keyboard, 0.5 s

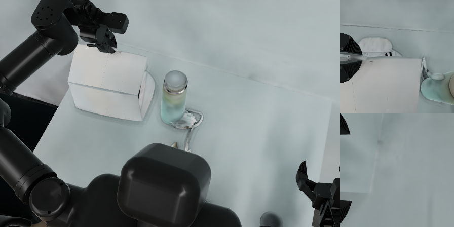R 411 1053 487, 7 25 96, 100 -2 -7, 94. L -186 1029 864, 27 94 19, -28 27 -92, 9. Camera 2011, 0 86 52, 100 0 0

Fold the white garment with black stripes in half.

L> d5 f15 w17 x9
